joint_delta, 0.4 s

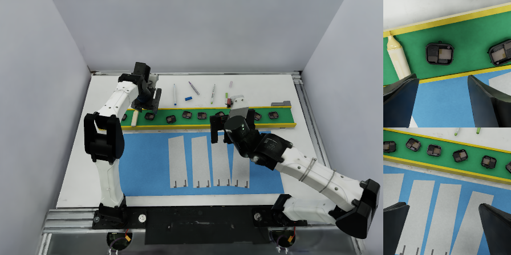R joints 51 67 62 -32 33 25, 267 -100 248, 86 18 -49, 19 -98 -3, 89. L joints -11 120 104 -54 1 0, 449 220 108, 34 -7 -94, -20 -98 0, 66. Camera -162 26 962, 52 0 -86, -1 -100 -1

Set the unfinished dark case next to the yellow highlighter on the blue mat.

L507553538498502519499
